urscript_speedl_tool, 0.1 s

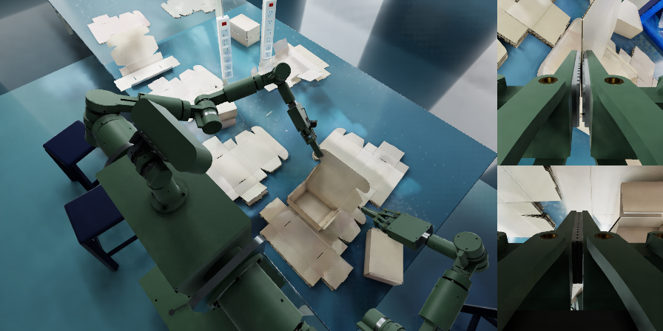R 450 918 361, -45 61 66, -79 7 -60, 0. L 285 846 578, 51 58 -63, -34 -54 -77, 1. Camera 1033, 0 85 52, 100 0 0

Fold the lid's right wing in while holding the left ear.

speedl(in_tool([-0.017, 0.007, 0.055, 0.00, 0.00, 0.00]), a=5) # right
rq_move(255) # right
speedl(in_tool([0.000, 0.000, 0.000, 0.00, 0.00, 0.00]), a=5) # left
rq_move(255) # left
